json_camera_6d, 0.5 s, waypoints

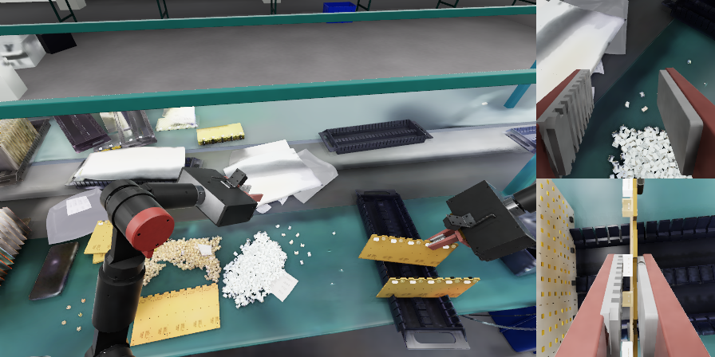R 388 151 597, -53 58 62, 9 -68 72, 6. L -38 34 596, 56 2 83, 71 50 -50, 32. Base. Head 0 45. Camera 685, 0 -71 -70
{"right": {"position": [0.388, 0.151, 0.597], "rotation": [-0.840, -0.444, -0.312, 0.094, -0.685, 0.723], "gripper": 0.006}, "left": {"position": [-0.038, 0.034, 0.596], "rotation": [0.423, -0.868, -0.260, 0.712, 0.496, -0.496], "gripper": 0.032}, "base": [0.000, 0.000, 0.000], "head": [0.000, 0.786]}

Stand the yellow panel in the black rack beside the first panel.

{"right": {"position": [0.418, 0.168, 0.580], "rotation": [-0.869, -0.354, -0.346, 0.007, -0.707, 0.707], "gripper": 0.000}, "left": {"position": [-0.038, 0.034, 0.596], "rotation": [0.426, -0.868, -0.256, 0.713, 0.496, -0.496], "gripper": 0.031}, "base": [0.000, 0.000, 0.000], "head": [0.000, 0.784]}
